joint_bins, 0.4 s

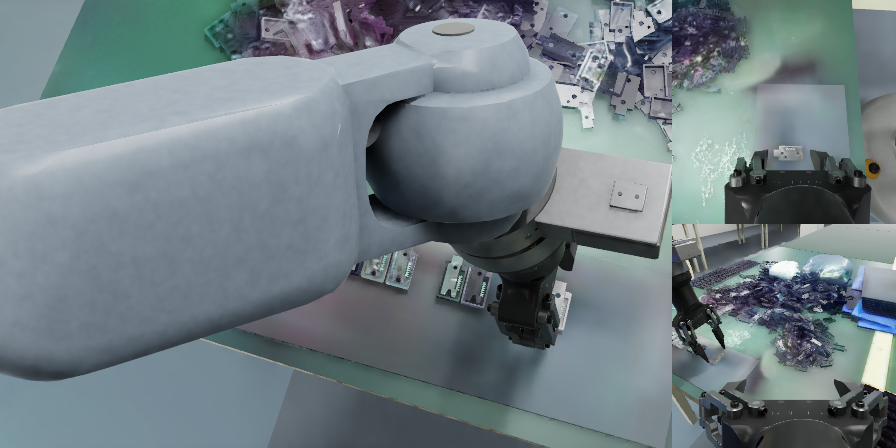R joints -117 72 70 134 25 -29 -30, 300 -345 162, 79 19 -58, 23 -97 0, 103. L joints -16 -80 74 -73 -33 37 46, 443 -131 23, -8 -30 -95, -97 25 0, 53. Camera 309 -17 697, 27 8 -96, 3 -100 -7

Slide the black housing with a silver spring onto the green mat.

128 128 128 128 128 128 128 255 130 126 130 132 128 125 127 133
